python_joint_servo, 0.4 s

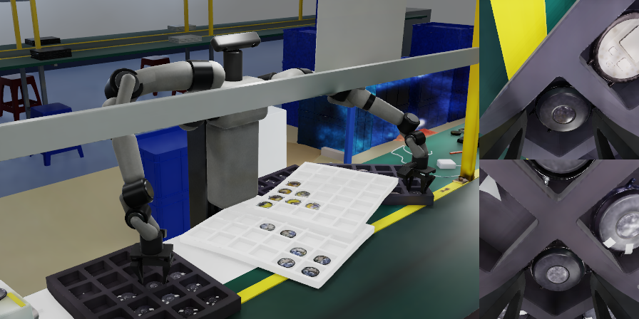R joints -56 94 -92 -94 -49 -31 -22, 225 -461 44, -1 0 -100, 71 70 -1, 57. L joints -19 78 -27 -65 -18 -32 -59, 376 587 40, 0 0 -100, -100 5 0, 57. Torso joints 669. Base. Camera 1288 -1142 833, -69 64 -34, 68 73 0
right.servo_j([-0.970, 1.638, -1.600, -1.649, -0.849, -0.539, -0.380])
right.gripper.move(0.057)
left.servo_j([-0.338, 1.364, -0.464, -1.136, -0.308, -0.556, -1.030])
left.gripper.move(0.057)
torso.move(0.669)
base.move(0.000, 0.000, 0.000)

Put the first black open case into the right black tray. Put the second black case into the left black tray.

right.servo_j([-1.072, 1.744, -1.599, -1.749, -0.828, -0.625, -0.459])
left.servo_j([-0.397, 1.511, -0.565, -1.279, -0.174, -0.527, -1.046])
left.gripper.move(0.056)
